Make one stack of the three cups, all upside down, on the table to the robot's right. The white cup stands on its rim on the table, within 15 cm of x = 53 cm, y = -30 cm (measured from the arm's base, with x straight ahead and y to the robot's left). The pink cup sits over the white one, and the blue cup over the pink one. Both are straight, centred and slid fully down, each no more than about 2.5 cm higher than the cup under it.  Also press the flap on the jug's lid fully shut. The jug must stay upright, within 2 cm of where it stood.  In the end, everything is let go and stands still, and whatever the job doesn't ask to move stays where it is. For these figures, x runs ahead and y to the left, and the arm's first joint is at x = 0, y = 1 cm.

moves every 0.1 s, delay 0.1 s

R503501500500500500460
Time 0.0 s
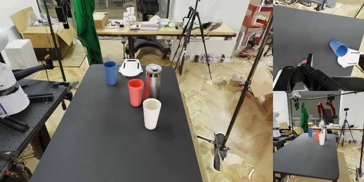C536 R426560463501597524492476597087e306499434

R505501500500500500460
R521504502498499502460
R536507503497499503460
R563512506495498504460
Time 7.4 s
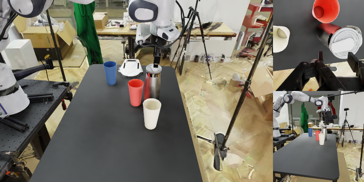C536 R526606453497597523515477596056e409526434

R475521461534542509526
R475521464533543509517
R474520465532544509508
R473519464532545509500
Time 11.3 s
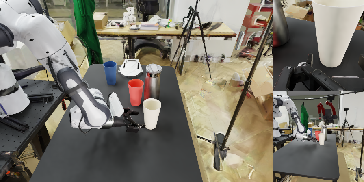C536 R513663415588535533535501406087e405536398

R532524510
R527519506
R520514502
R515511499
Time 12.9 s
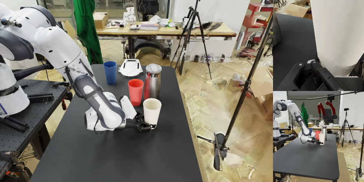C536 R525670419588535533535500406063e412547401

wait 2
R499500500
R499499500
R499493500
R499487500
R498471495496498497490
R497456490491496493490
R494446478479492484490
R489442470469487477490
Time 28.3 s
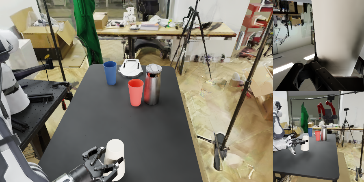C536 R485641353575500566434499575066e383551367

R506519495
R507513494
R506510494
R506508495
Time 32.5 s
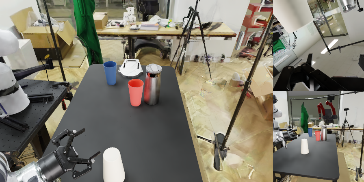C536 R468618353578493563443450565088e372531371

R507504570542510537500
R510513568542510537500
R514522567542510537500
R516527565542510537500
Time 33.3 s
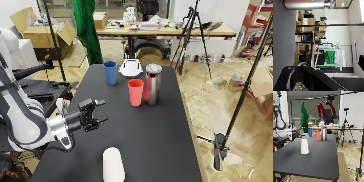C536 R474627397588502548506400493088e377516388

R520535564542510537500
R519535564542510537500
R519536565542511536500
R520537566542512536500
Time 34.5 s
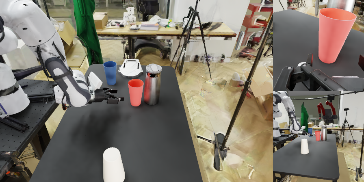C536 R484654454584533543548493413088e396523399

R515514501505504505500
R514511499503504504500
R513510499502503504500
R512509499502503504500
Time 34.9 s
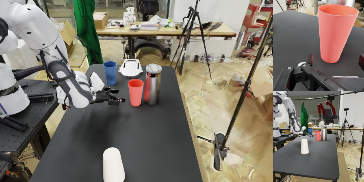C536 R485656455584533543547497412088e398525399

R512509499502503504500
R510507500502502503500
R507506501
R503504500
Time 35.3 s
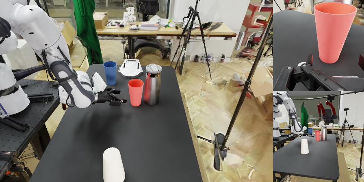C536 R487657455584535542545500411088e399526399

R501503499
R499501498
R499499498
R499498499
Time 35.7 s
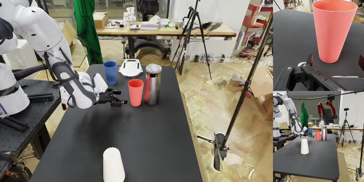C536 R488659455584535542544501410088e400528399

R499498500
R499498500
R499498500
R499498500
R499498500
R499498500
R500499500
R501500501
R508508505
R514515508
R525524514
R534533519
R537535520
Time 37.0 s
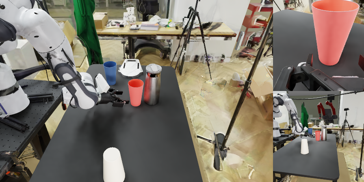C536 R492660456584535542544501410088e402530400

R537535519
R532530515
R527525511
R520520507
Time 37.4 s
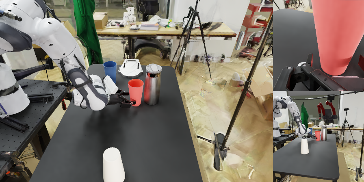C536 R501666462584534543545502411088e409538402

R515516504
R509514501
R506512500
R503511499
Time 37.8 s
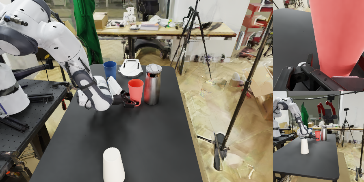C536 R505668464584534543545502411088e411542403

R502511499
R502510500497500500460
R502510500497500500460
R501509500498500500460e502509497
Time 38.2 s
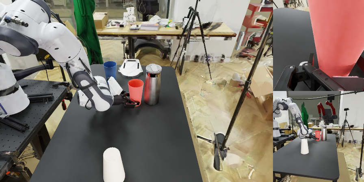C536 R505669463584535542545502411078e411542403

R501507501498500500460e502508496
R501504500499500500460
R499504499499500500460
R499504499500501501460
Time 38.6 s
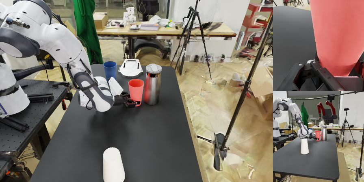C536 R506670464584535542545500411063e412543404

R498504499
R498504499
R498504499
R498504499
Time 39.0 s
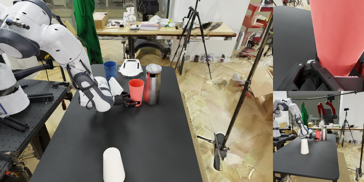C536 R506670464584535542544500410063e411544403

R498504499
R498504499
R498504499
R498504499
R498504499
R498504499
R498504499
R498504499
R498504499
R498504499
R498504499
R498504499
R498504499
R498503499
R498502499
R498496499
R498490499
R496476493497499498490
R494462487494497495490
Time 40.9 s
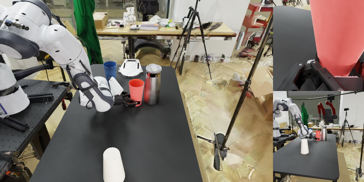C536 R506670464584535541544500410063e411543402

R490447466484494485490
R486435447474491477490
R483429433467490469490
R480429426464489466490
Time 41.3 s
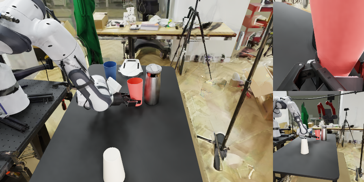C536 R506662454586532539547479414063e407538400

R477431427463490464490
R476432431462490464490
R476432435462491463490
R476432438461492463490
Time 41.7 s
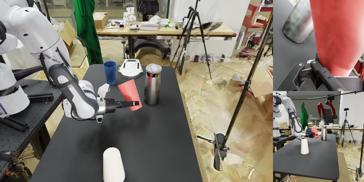C536 R503648429592519536538433437063e399528397

R476431440461493463490e473471500
R475431441461493464490e475475500
R475430444461494464490
R474429446461495464490
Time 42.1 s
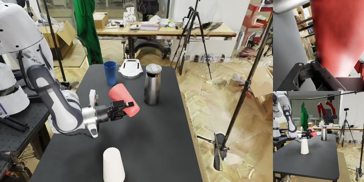C536 R499635406594503535512404474063e393523394

R475429447461495464490
R475431447461496464490
R475433449461496464490
R475435450461497464490
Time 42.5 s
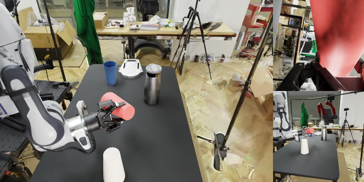C536 R493620386592488538480403517063e387521390

R476438453461497464490
R477442455461497464490
R481451457461497463490
R484460459461497463490
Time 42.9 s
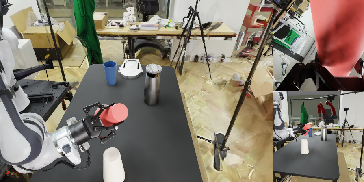C536 R487605368587477544454431555063e383522385

R488476463463496464490
R490490467465496465490
R492501476472495471490
R492508485479495476490
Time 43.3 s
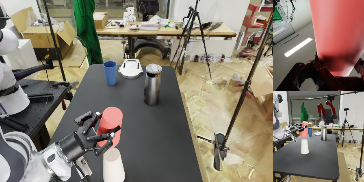C536 R485600354580471552441475577063e383529379

R492506495487494484490
R492500502493493489490
R491492506497492493490
R490486508498492495490
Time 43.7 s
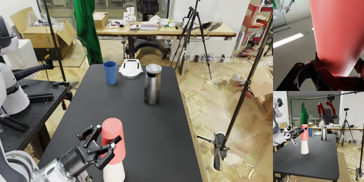C536 R486606349577468556440495580063e385539374

R489484509499493496490
R488483510500493497490
R488484510500493497490
R489486508501494498490
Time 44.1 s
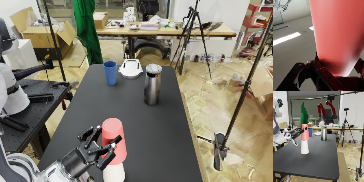C536 R486605349574467558438498578063e385541373

R492489505501496499490
R496493503
R498495501
R500497501
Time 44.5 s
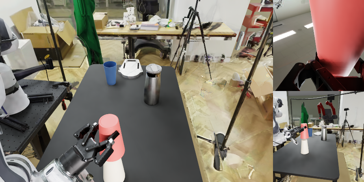C536 R483603351571466561435499576063e385541373

R500498501
hold
hold
hold
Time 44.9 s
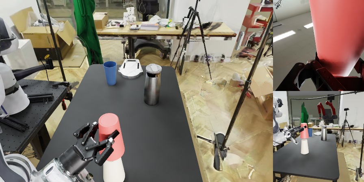C536 R483602351571466562434499575063e385540373

hold
hold
hold
hold
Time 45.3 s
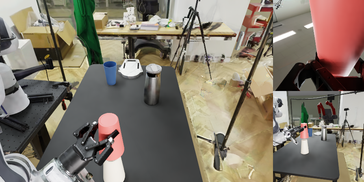C536 R483602351571466561434498575063e385540373

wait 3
R501501499
R501502499
R501502499
R501508499499501501490
R500513499
R500527499498501502490
R500540499497500503490
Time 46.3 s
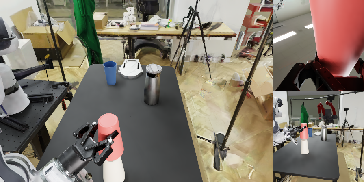C536 R483603351572466561435497576063e385540373

R500557500497500502490
R501570501497499500490
R503570501497499499490
R504567500497498498490
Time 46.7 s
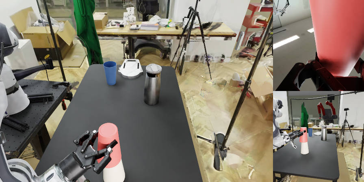C536 R482615351574469560436495577063e386546371

R504555500497498497490
R505543499496497497490
R504531499496497497490
R504523499497497497490
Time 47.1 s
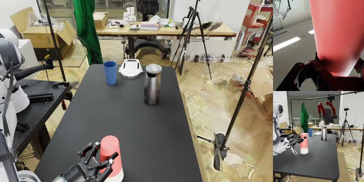C536 R482630351575470559436494577063e388557369

R503516500497498497490
R502512501497498497490
R501509501497498497490
R501508502497498497490
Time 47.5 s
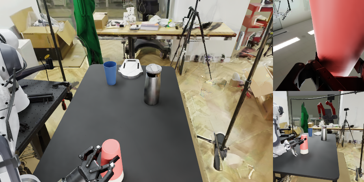C536 R482633350574470560436495577063e388561368

R501508502498498498525
R501508502498498498525
R500508502498498498525
R500506502499499498516
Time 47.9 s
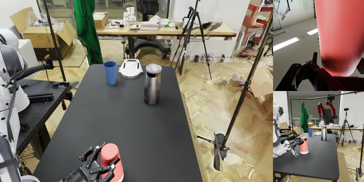C536 R483634350574470561436496576076e388563368

R500503502500499498507
hold
R499497501
R499497500
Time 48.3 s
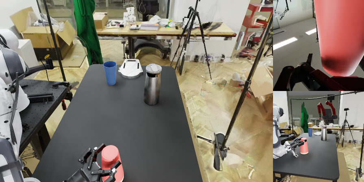C536 R483636351573470562435498576088e389565368

R499497499
R499498499
R499498499
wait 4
R498499499
R498498498
R493497494
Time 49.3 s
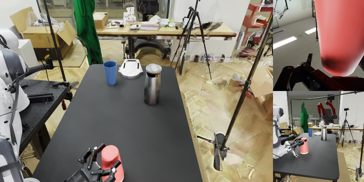C536 R483635351572469562435498576088e388565368

R489496491
R479489482
R470482475
R464462478504498506500
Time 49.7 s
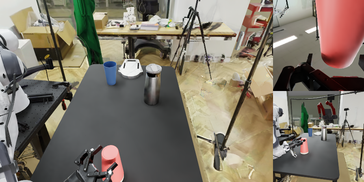C536 R479634348572468561435499576088e387564367

R460445485508497511500
R463444516517494522500
R467450545524492532500
R474466572530492539500
